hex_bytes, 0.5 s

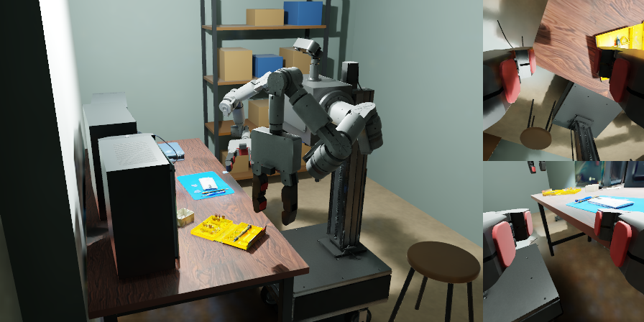R -1 820 2160, -8 16 -98, -99 12 10, 106. L 110 678 1338, 0 100 1, -68 -1 74, 106. Camera 852, 0 34 94, 100 0 0

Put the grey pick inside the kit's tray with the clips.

8748087FA8057CD85900080080080080080080000B
